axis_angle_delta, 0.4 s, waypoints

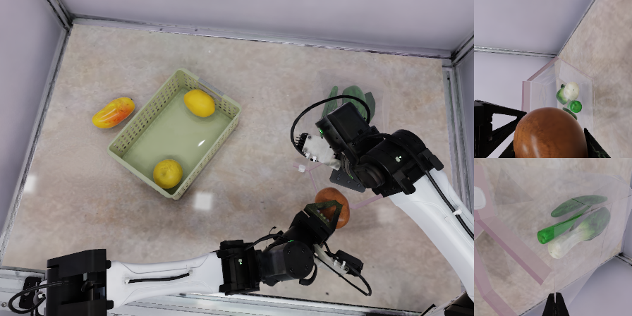R 330 -191 227, 41 -12 -91, 88 -22 42, 1. L 218 -165 203, 67 -69 -27, -31 7 -95, 50. Camera 71 20 920, 32 2 -95, 10 -100 1

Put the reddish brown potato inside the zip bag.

right position: 0.0 0.0 0.0; rotation: -0.73 0.42 -0.54 0.1; gripper: 0.0
left position: 9.1 -2.6 -4.2; rotation: -0.38 -0.65 0.66 7.5; gripper: 4.6
